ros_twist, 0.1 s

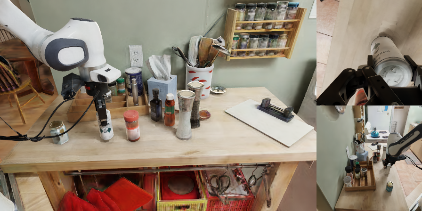R 399 34 98, 0 0 -100, 36 93 0, 50. Camera 165 -562 510, 56 66 -51, 75 -66 -3

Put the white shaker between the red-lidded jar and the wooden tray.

twist: {linear: {x: -0.002, y: 0.001, z: -0.003}, angular: {x: 0.00, y: 0.00, z: 0.00}}
gripper: {position: 0.010}
